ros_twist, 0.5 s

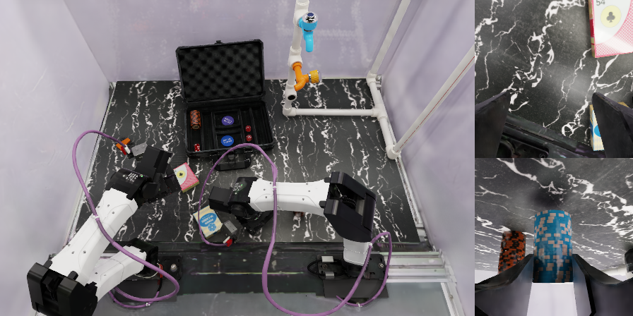R 167 -54 69, 22 -21 -95, 76 65 3, 40. L 195 276 127, 49 23 -84, 44 -90 0, 88. Camera -177 18 954, 51 2 -86, 0 -100 -2

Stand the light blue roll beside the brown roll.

right_twist: {linear: {x: 0.000, y: -0.002, z: -0.011}, angular: {x: -0.04, y: -0.03, z: 0.00}}
right_gripper: {position: 0.000}
left_twist: {linear: {x: 0.000, y: 0.000, z: 0.000}, angular: {x: 0.00, y: 0.00, z: 0.00}}
left_gripper: {position: 0.088}
